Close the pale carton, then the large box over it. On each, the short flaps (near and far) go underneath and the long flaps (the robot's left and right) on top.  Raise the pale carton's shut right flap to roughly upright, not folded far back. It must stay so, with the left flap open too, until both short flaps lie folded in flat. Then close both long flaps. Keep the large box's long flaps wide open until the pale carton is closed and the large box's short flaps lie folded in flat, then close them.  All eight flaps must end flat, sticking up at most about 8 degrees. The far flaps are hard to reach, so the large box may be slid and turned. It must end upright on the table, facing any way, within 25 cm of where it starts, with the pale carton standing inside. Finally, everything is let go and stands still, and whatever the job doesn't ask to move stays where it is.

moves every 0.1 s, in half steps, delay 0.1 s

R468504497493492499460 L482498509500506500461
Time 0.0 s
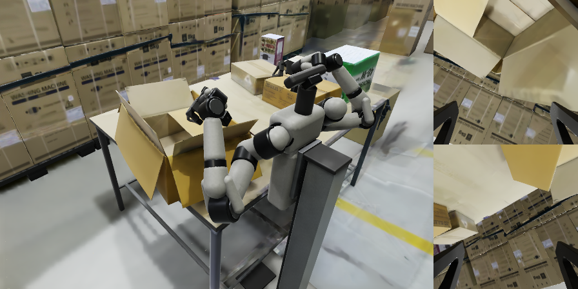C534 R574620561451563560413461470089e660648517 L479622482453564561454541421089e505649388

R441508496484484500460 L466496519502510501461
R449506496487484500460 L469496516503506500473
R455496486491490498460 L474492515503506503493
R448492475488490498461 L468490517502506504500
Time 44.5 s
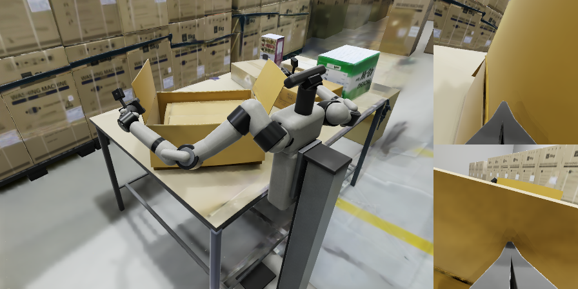C534 R571632600407483467470482594000e652653533 L412641543510505599586449494000e476647444

R428486490501490498500e492442538 L543494502486506504500
R431494490499490494500 L544494503488506505500
R431502490499494494500 L546500501486506504500
R430506491501496493500 L546504501483504504500
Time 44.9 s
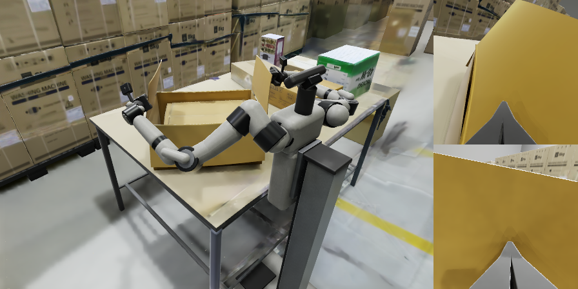C534 R557631598409484462465483592000e649644539 L420639544514514598587451494000e476647441

R434508489500494490500 L544502503485502506500
R438512490501496486500 L547508503484502507500
R438512493501498483500 L550516502484502507500
R441518496500498482500 L549518504485502506500
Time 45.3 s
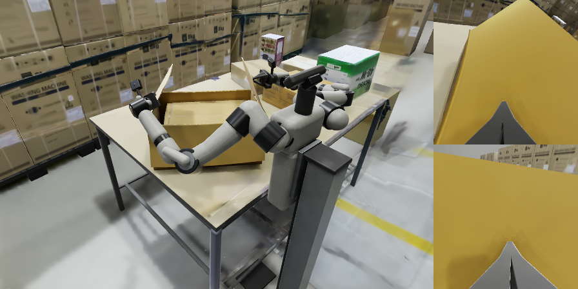C534 R544636596409492460461487591000e645637545 L430639545515526595589455498000e476648439

R445532494498498477500 L549528504484498507500
R449538499498500475500 L550536505482496509500
R457536501496500476500 L548534508486498507500
R463542501498502475500 L541544503486498507500
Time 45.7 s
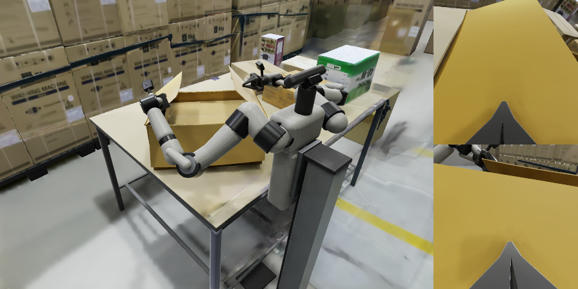C534 R533643595409507459458495591000e640637548 L439644545511538592592460505000e478652438

R467554499499504470500 L541554498485496509500
R476544498498502477500 L534546497489498504500
R481548495498502477500 L528554492489498501500
R483560496499504473500 L524562483486494504500
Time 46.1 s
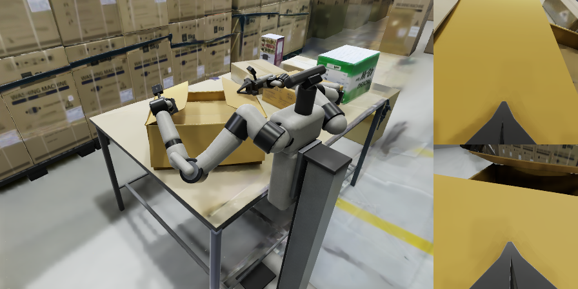C534 R527653594411522460459502591000e636637550 L445652545506546589593466511000e480658438

R487552494499504479500 L523554485489496504500
R491540492501504477500 L518548484493496499500
R492540494504504467500 L512542482494496501500
R503506487503502468500 L509516492503496500500e508512478
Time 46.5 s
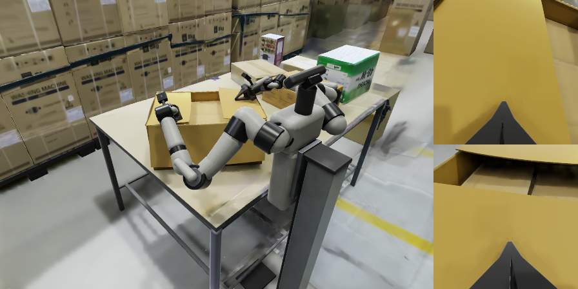C534 R525664593415538463464509593000e634636551 L449661541502552586594469516000e483663436

R516470484500504474500e510460500 L499486504512496502500e503504487
R541456485497504479500 L485464496513496503500
R559460482494502482500 L480464483512496502500
R564476483491502482500 L478472477510496500500
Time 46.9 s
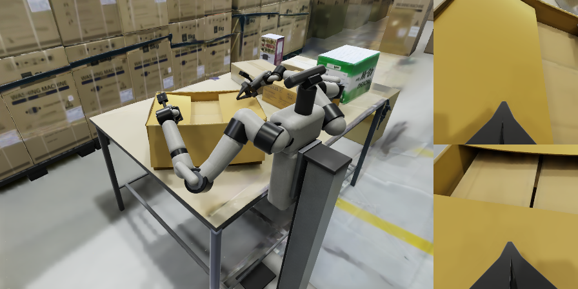C534 R528659590422551464467515593000e636628550 L447659540499547588593469518000e484665433

R565476478489504485500 L482474472508498499500
R569476474486504489500 L475470464508496499500
R562480478490504490500 L477474465507496501500
R562482478489508494500 L479478462507498501540
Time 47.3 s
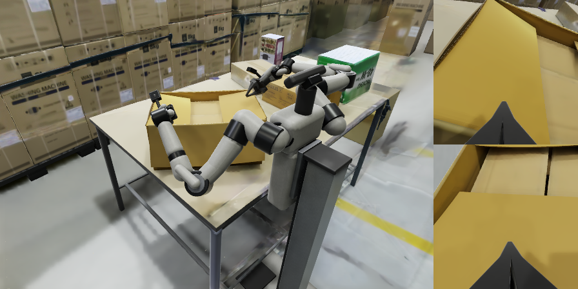C534 R540653585425555462471523593000e643613545 L441652534494541591593468520000e484665430

R564480470484508497500 L477478452506498499540
R560488477488510495500 L474478456506496499540
R559486476492510501500 L479484457506496499540
R558482465489510507500 L477486450506496499540e506496464
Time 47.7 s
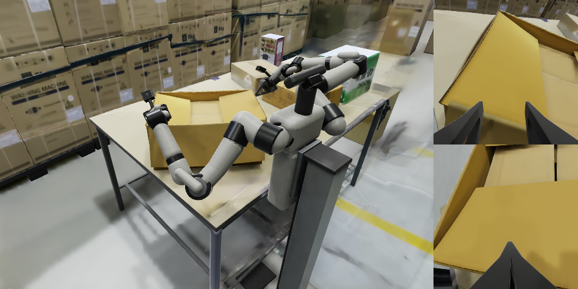C534 R551650580424552462476531592000e646595535 L436646525491536593592468522047e485664425

R566486464488512505500 L475482443506494499537e506492461
R563486464490512510500 L478482445504496498520
R562492463491512514500 L478486445504496498508
R563498461490512512500 L476488444504494498500
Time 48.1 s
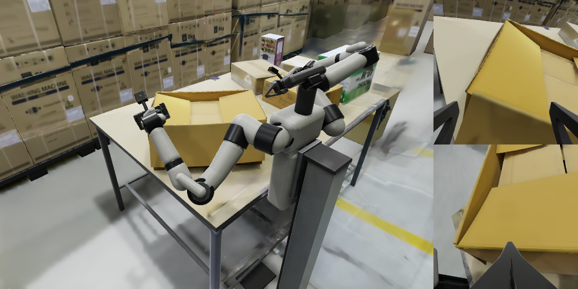C534 R563649573418544464481537591000e647583524 L431641514487532594592468524088e486664419

R538496477494506508500e491470470 L487498466
R536498478495508509500e490476474 L490498468503498497500
R546508466493510515500 L489492457504498498500
R564522454489514514500 L479488441506494499500
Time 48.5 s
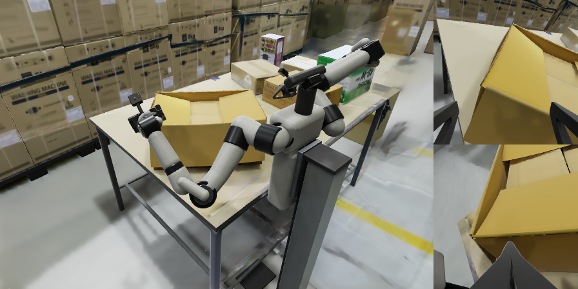C534 R572649567412535468483540590000e646578517 L428639505484530594591467526088e488664416

R536506475495506509500 L491498467
R532508474497506510500 L491502467501498496500e508494475
R544518466494510516500 L490494455503496497500e510492472
R557532456490514518500 L482488441503492500500
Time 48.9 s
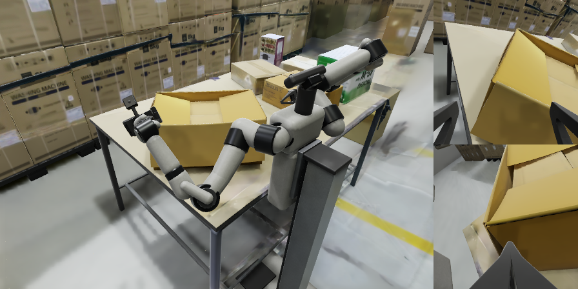C534 R580652560407525472485542589000e646577513 L425637496480528594589465529088e490664412

R536518478495508509500 L491496470
R532526480494510511500 L491498467503498497500
R535536470493512518500 L490494453504496498500
R546552460488514518500 L484490438504492498500
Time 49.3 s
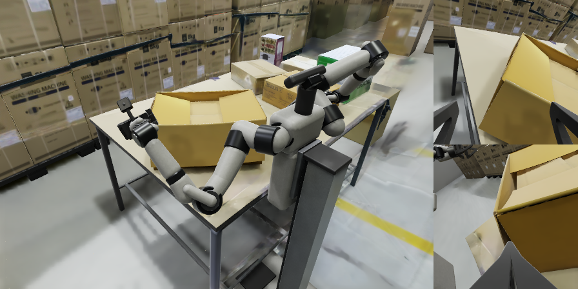C534 R588657554403514479487543589000e647579513 L423634487477526594588465531088e492663408

R528556466489512520500 L486494442504492498500
R519562471489512520500 L486494442504492498500
R511568468486512520500 L486494442504492498500e517492470
R500568472488510518500 L486496444501492498500e515490469
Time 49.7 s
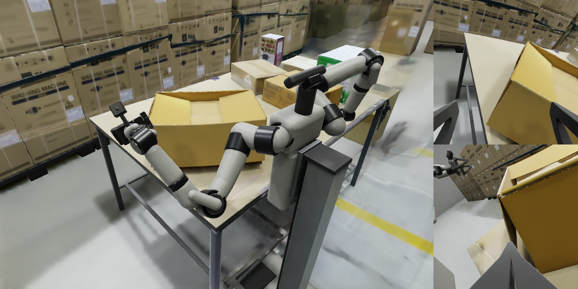C534 R593668547401499487489547587000e649590521 L420631475471522593586463535088e494664405

R488572474487506515500 L488494449503492500500
R481574476487506515500 L490494453503494500500
R490548484491504508500 L493498471
R484546482492502506500 L492502472501496498500
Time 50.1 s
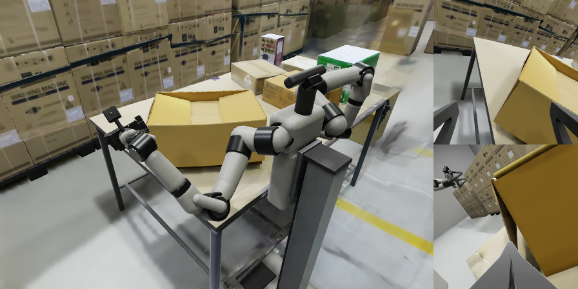C534 R591680543401488493488552585000e650606530 L418629465466520592584462539088e497663401

R477552484495504506500 L491498467501496498500
R466568475490506510500 L489494454503492500500
R479544485492504506500 L492500472e510492482
R475540487494504501500 L493500476501496498500e511492480
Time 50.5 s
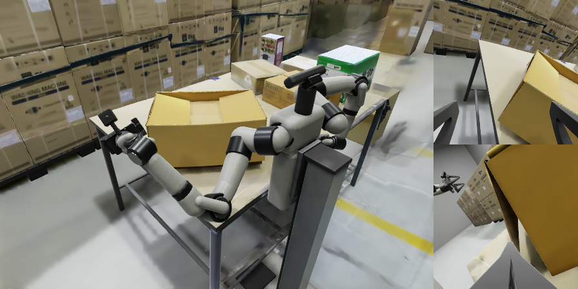C534 R585689539402481495486554583000e650618535 L416628459463518591583461541088e498663399

R466542488498506499500 L493498471503496500500
R458546478496506502500 L490494465502494501500
R468536482 L492498475
R476528485 L492498481500496500500
